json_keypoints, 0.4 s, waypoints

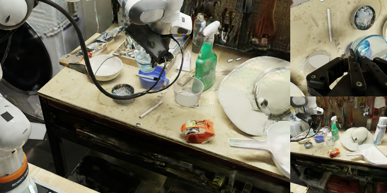R 497 -230 181, 12 20 -97, 35 91 23, 6. Camera -487 -676 939, 69 34 -64, 44 -90 0
{"arm": {"points": [483.5, -253.9, 297.2, 493.0, -241.2, 177.6, 501.9, -217.9, 183.5]}}

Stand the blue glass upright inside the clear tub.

{"arm": {"points": [550.0, -363.2, 278.5, 554.0, -351.9, 158.6, 560.6, -333.3, 162.3]}}
